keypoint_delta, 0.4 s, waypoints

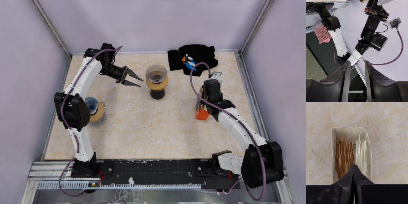R 241 826 486, 15 63 76, 98 1 -19, 0. L -90 691 488, 85 51 -15, 42 -46 79, 22. Camera 955, -3 87 49, 100 4 0

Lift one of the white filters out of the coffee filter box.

R500502495501503499501503499 L500500500498502497502498504
